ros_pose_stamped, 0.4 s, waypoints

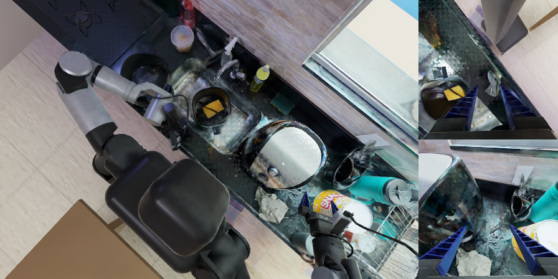R 344 -410 396, 76 33 -57, 38 -93 -3, 103. L 179 208 199, -10 -22 -97, -80 60 -5, 54. Camera 161 -4 1153, 10 7 -99, 66 -75 1
right_pose: {position: {x: 0.3435, y: -0.4104, z: 0.3958}, orientation: {x: -0.870, y: -0.163, z: -0.453, w: 0.103}}
right_gripper: {position: 0.1034}
left_pose: {position: {x: 0.1791, y: 0.2084, z: 0.1990}, orientation: {x: 0.440, y: -0.890, z: 0.076, w: 0.094}}
left_gripper: {position: 0.0541}

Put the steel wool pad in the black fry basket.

left_pose: {position: {x: 0.1743, y: 0.2071, z: 0.1765}, orientation: {x: 0.429, y: -0.895, z: 0.075, w: 0.095}}
left_gripper: {position: 0.0478}
